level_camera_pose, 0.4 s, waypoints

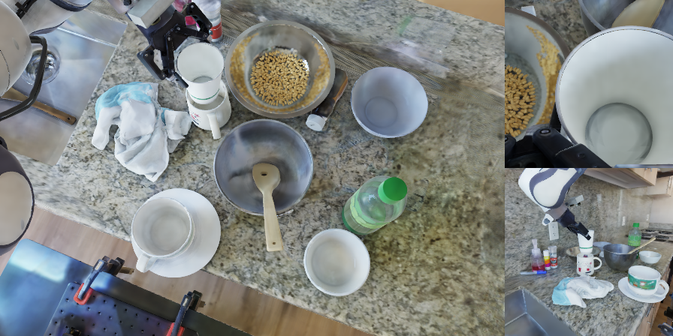R -100 775 423, 56 71 -44, -61 -1 -79, 82. Camera 1145, 0 96 28, 100 0 0
R475694356556571456439499421082

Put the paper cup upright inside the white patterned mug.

R476699357557570458441500419082
